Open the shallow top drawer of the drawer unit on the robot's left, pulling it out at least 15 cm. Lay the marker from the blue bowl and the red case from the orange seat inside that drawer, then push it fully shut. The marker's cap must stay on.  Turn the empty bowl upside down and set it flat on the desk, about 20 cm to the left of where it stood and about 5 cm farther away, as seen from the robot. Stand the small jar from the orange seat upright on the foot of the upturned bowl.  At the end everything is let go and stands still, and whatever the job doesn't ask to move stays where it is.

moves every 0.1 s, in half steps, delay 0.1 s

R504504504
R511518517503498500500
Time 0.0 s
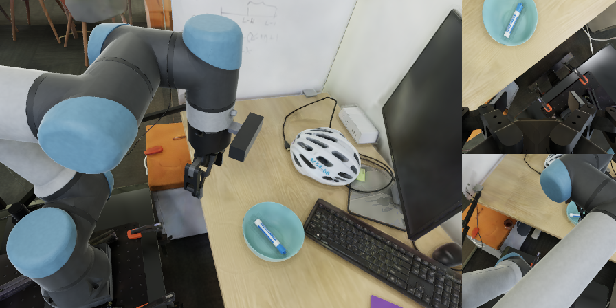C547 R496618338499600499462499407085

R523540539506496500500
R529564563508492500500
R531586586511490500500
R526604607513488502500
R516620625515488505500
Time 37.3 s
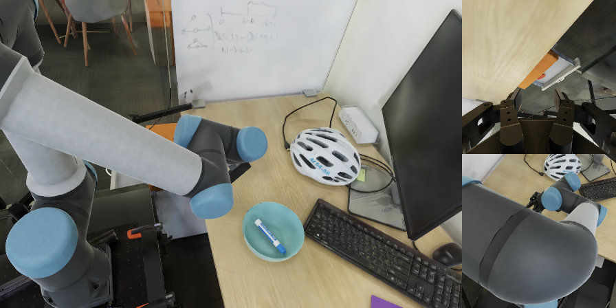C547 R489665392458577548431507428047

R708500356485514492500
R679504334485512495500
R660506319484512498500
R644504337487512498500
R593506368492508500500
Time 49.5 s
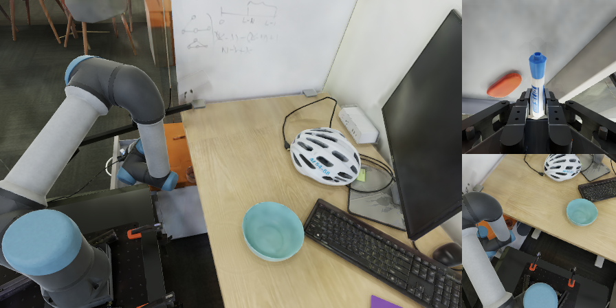C547 R392754468449575541426486434016

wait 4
R499510499499506493490
R499520499498512486490
R497520497496512484490
R499518496499514484490
R497518497499516484490
R497514497502514487490
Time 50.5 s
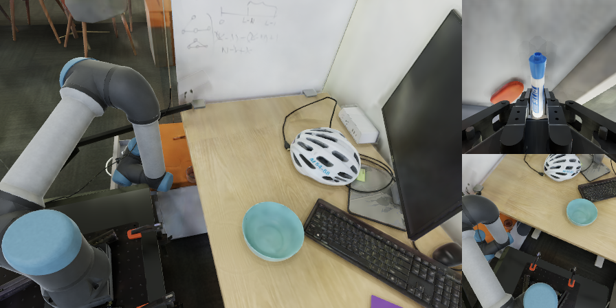C547 R393758468462581545419494442016

R497512494497508491490
R499510493497504494490
R499512490496504493490
R499510490496504493490
R499506493
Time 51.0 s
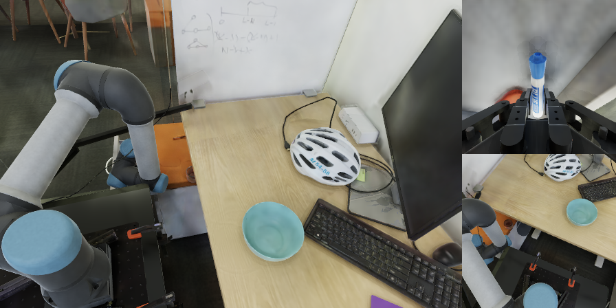C547 R393761466470584545416499446016

R497506494499502496490
R497506494499502496490
R497506494
R499504496499502499514
R497500497500500500510
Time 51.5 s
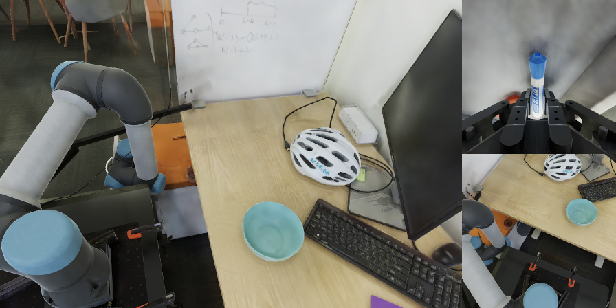C547 R393762466473585544415500447016

R497500497500500500510
hold
hold
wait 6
R498488507503496506500
R497478514505492511500
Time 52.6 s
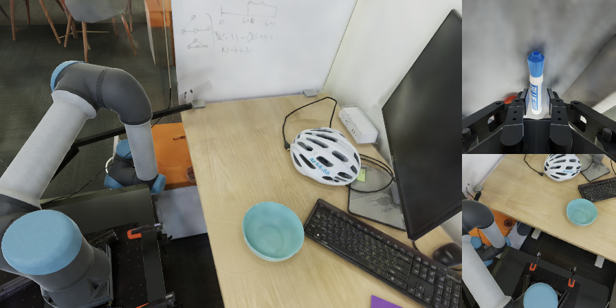C547 R392762465472585544415500447026

R498474518507492513500
R501484513505496509500
R503492509
R504496504
R504498504
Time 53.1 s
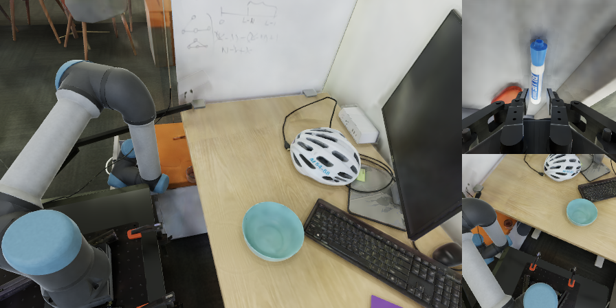C547 R392759467465582546417496444026

R504498504
R503498503
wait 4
R497494506501502501500
R488482514507508507500
R474462525514516515500
R461444531520522525500
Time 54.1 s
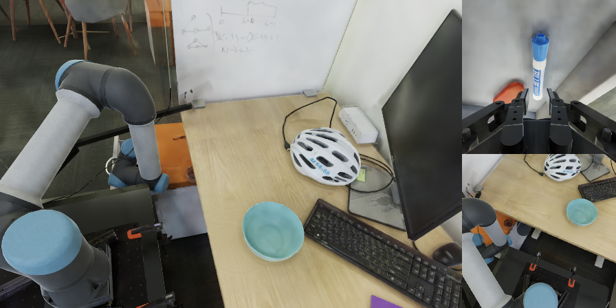C547 R390754471464577553414495449026

R450436531523524530500
R447434522522524535500
R446438513520520533500
R455450504516514529500
R468470498509508519500
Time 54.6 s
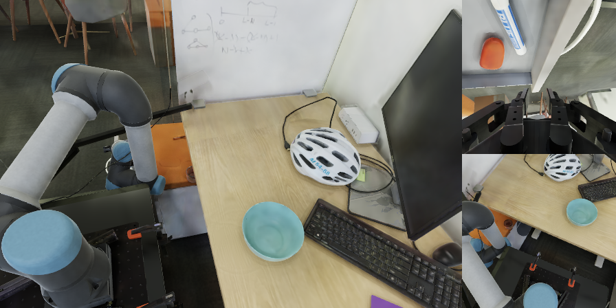C547 R380740475458558570410482461026

R483492497503502509500
R492504494
R496506496
R496506496
R496506496
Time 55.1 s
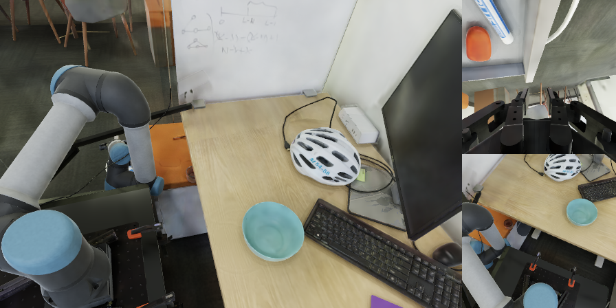C547 R378738475457556571410479461026

R496506496
R499506496
R499504499
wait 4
R475524477486502505500
R419574423457506516500
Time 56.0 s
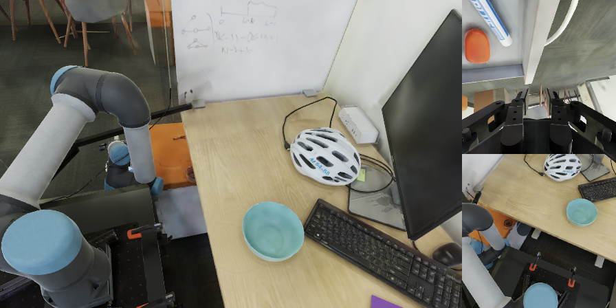C547 R378740474456557570410478462026

R374616366430510522500
R384608365433510516500
R440558422463506507500
R485518476490502501500
hold
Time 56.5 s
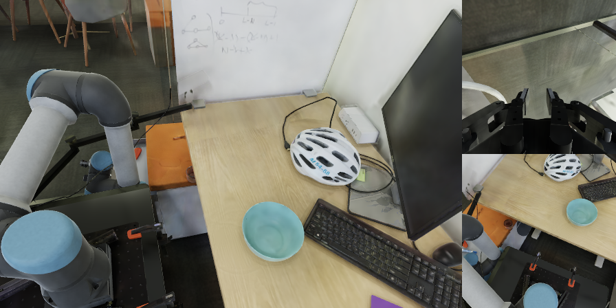C547 R359757454453574549412458479026

hold
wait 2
R511502503505500490500
R524506505509500480500
R532508508509500475500
R532506508508500479500
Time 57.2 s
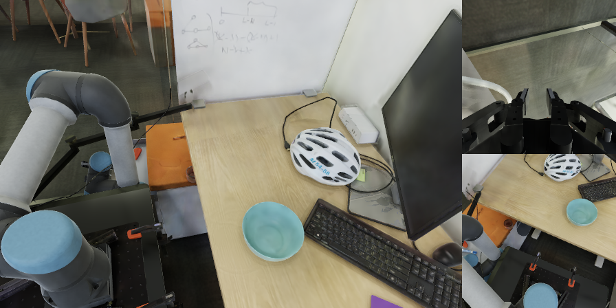C547 R363758455461576552408469477026

R532506508505500482500
R525504506503500486500
R525504506503502486500
R528504507502502484500
R535504508503500483500
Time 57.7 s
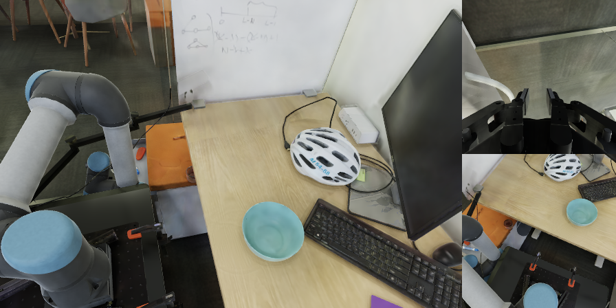C547 R369759456470578555405479477026

R528504507502500487500
R528502507502500487500
R529504508500500486500
R534504510503500483500
R528504509502500487500
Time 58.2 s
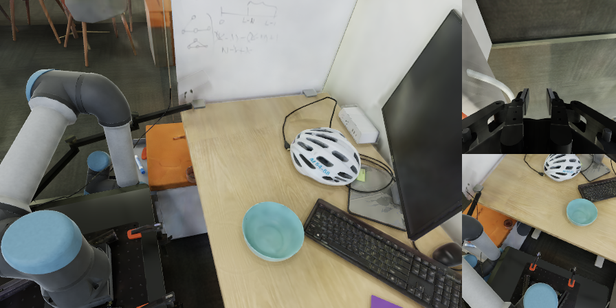C547 R376760458479580556403491476026

R528502509502500487500
R531502509500500486500
R538500511502500484500
R531498509502502487500
R531498512503502489500
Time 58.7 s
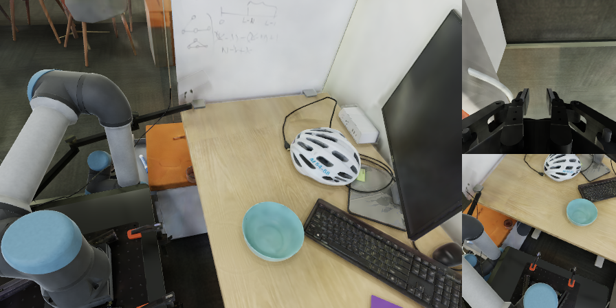C547 R381761459486582556403500476026

R531498512503502489500
R536500515502500487500
R529500514500500489500
R531500512500500489500
R531498512503500489500
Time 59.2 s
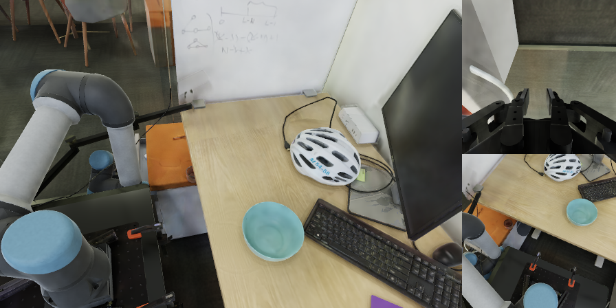C547 R387762460493582556403509476026

R536498512502500487500
R531498512502500490500
R529498511502500490500
R528496512503502492500
R529498514502502490500
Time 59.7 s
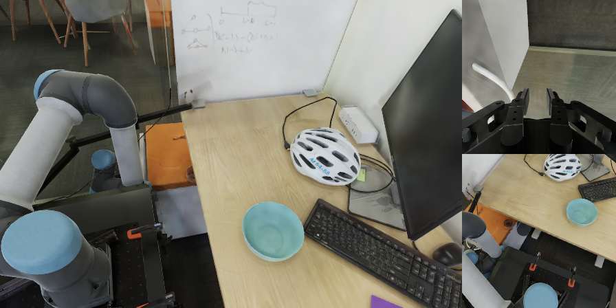C547 R394762462500582557404516476026

R528498512502502493500
R524500511502500493500
R522500509502500493500
R521500508500500494500
R521500508500500494500
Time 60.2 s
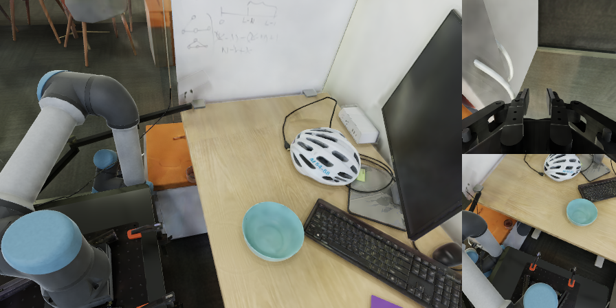C547 R399762463504582558405522476026

R518500508
R515498508502502496500
R514498506
R513500505502502496500
R513500505
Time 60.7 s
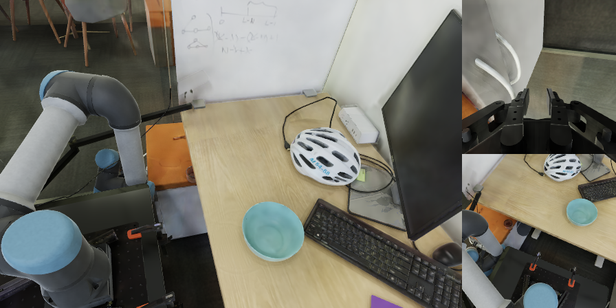C547 R401762464506581558406524477026

R513500505502500496500
R510500505
R508500503
R508500503500500497500
R508500503
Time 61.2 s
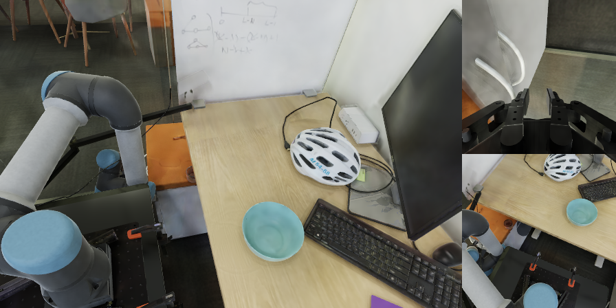C547 R403763464508581558406526477026

R508500503502500496500
R507500504
R508500503502500496500
R508500503
R508500503
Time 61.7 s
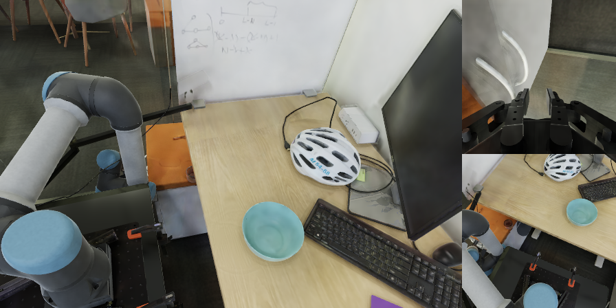C547 R404763465510580559407528477026

R507500504500500497500
R507500504
R508500503502500496500
R506500503
R506500503
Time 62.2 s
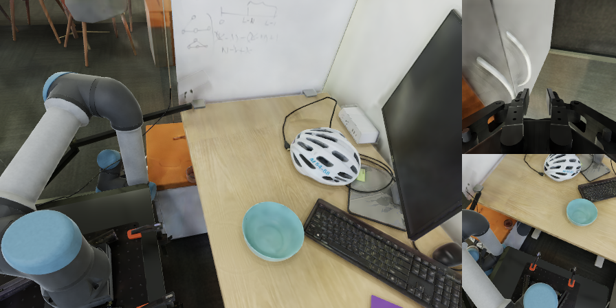C547 R405763465511580559407530477026

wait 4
R500500503
R494500505499492501500
R486500511496480501500
R476498515496468504500
R468492519497458503500
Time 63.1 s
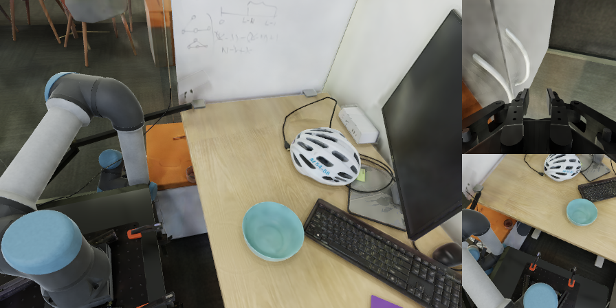C547 R402764466502582558411528464026

R465484522500452506500
R460476524501444507500
R458468526507442510500
R457458524512438510500
R460450524517438512500
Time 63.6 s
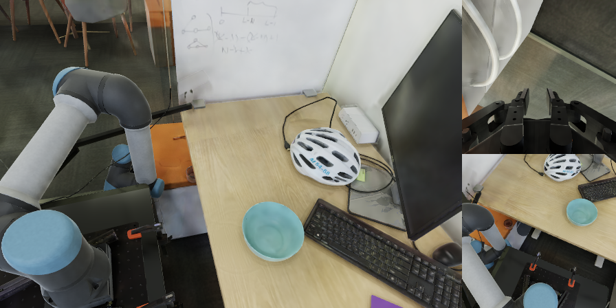C547 R394760469475580555430525433026

R461440523522440512500
R465432522526444514500
R473426518529448514500
R480422516532452514500
R484424515532460514500
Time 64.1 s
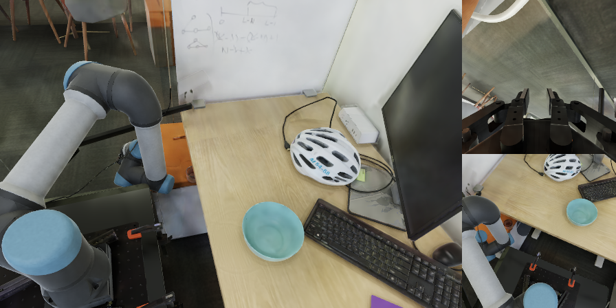C547 R386747472444565551461534414026

R488428514531468512500
R494438511527474511500
R498448510522480506500
R501464507514488503500
R501478507507496502500
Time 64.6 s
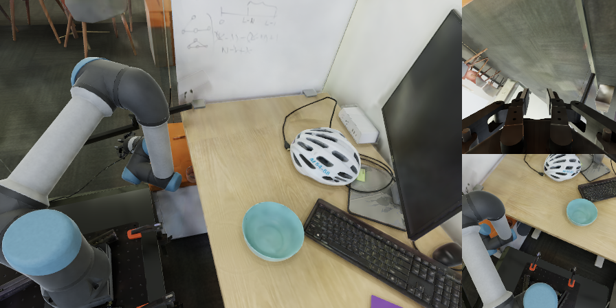C547 R384736474430551549475547415026

R503488506
R501492504
R500494503
R500494503
R500494503
R500494503
R500496503
hold
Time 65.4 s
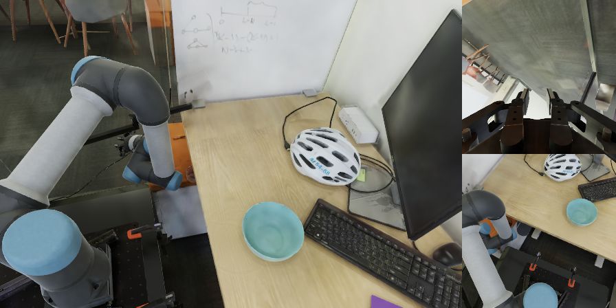C547 R385735474429550550475548416026

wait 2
R507496496
R524492485497500497500
R549482470495498494500
R571474450493498493500
R583464430492498494500
R585460409492498497500
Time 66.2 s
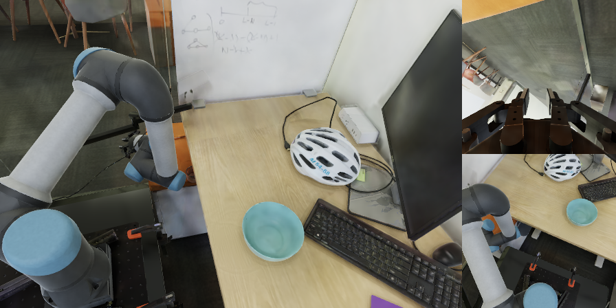C547 R395731467430554547477545414026

R578454393490496498500
R564450382493494501500
R545448378493494504500
R528450383496494507500
R514456396497496506500
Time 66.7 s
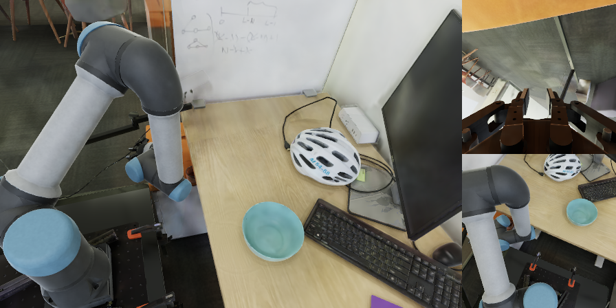C547 R408720441428556541480539410026

R505464418500498506500
R500476448
R499490476
R499498493
hold
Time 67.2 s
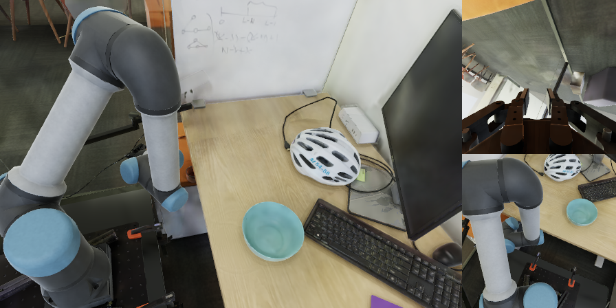C547 R409715430426554540480539410026

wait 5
R510494499497500500500
R537472498493506498500
R574438494487514498500
R604408485483524497500
R617390470480528497500
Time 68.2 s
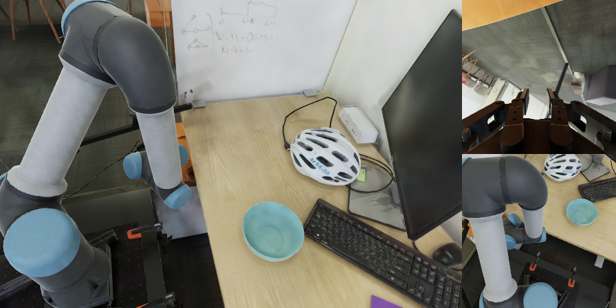C547 R422703428430558542472532409026

R615382455479530498500
R601386444477528499500
R578398440480526499500
R555420445483522499500
R531448463490516501500
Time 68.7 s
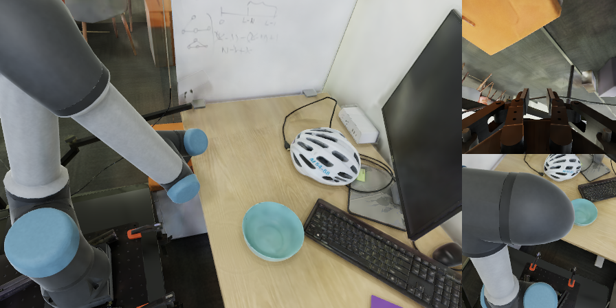C547 R440682417439565546455519413026

R513476482494508500500
R503494494
hold
hold
hold
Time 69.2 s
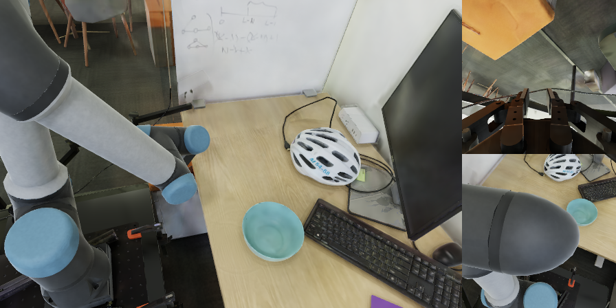C547 R442679415441566546452517414026

hold
R513498502
R549496503498506504500
R605492503496514507500
R663488498493522513500
R708484485491526514500
R743482461492530518500
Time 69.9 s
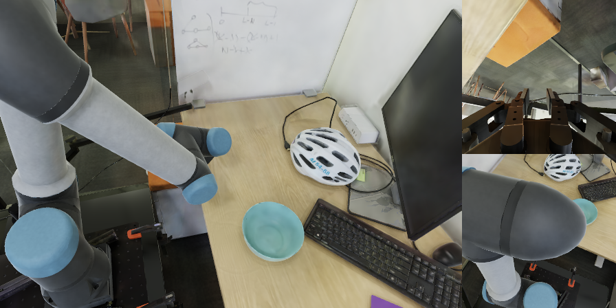C547 R472677414442564551440509421026

R762478432491534520500
R773474399494538522500
R767472369494538522500
R751472341498538524500
R723472323498536524500
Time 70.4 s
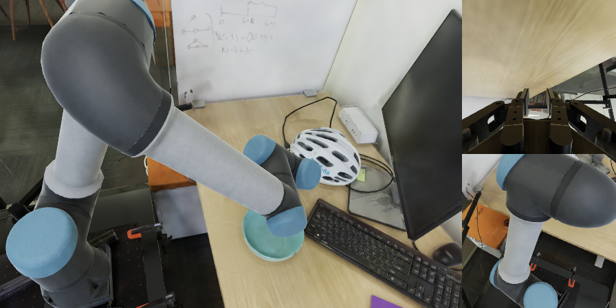C547 R525671391448558563421495439026

R691472315501534521500
R655474321501530518500
R618478339502524517500
R583484375502518514500
R548494419503512509500
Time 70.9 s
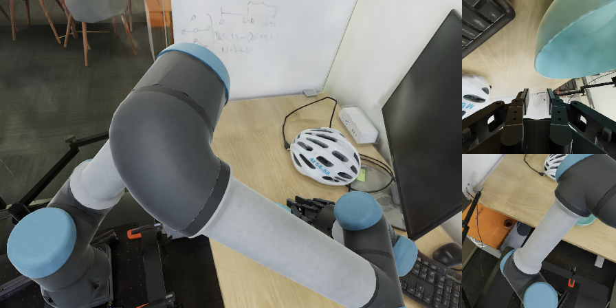C547 R560664352455550574411483458026

R521500464500506503500
R506504489
R503504500
R503504500
R503504500
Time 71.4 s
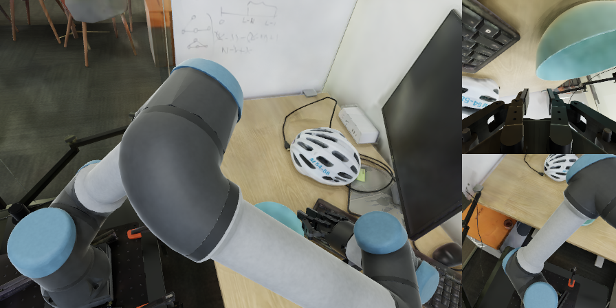C547 R561664349456550575410482460026

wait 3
R499512501
R494522503
R491530503
R490530504
R493528504
R493524504
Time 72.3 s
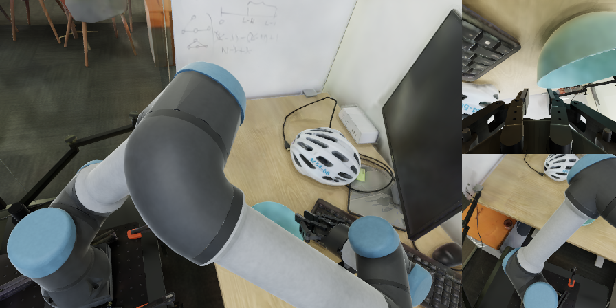C547 R561669350457550575410483460026

R493522504
R493516504
R493514504
R493514504
R493512504501500501474
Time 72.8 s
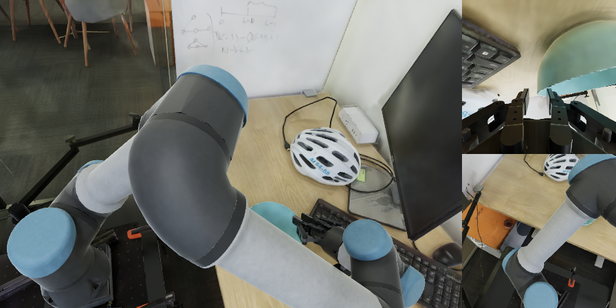C547 R560673350457550575410483460026

R494506503501500501474
R496502501501500501477
R496502501501500501492
hold
hold
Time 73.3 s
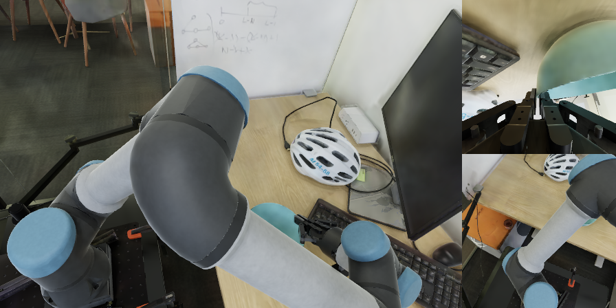C547 R559673350456549575410483459005

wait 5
R500488500
R500476500
R500466500
R503462500
R504470499
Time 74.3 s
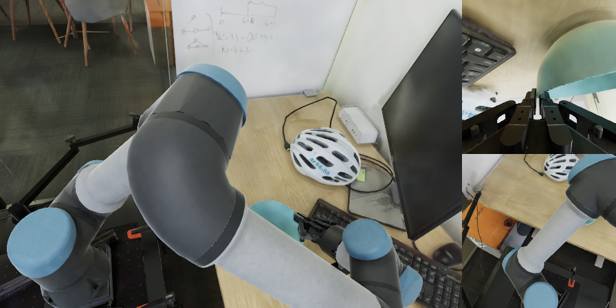C547 R558670351456548576411481459005

R506480497
R504490499
R504490499
R503492500
R503494500
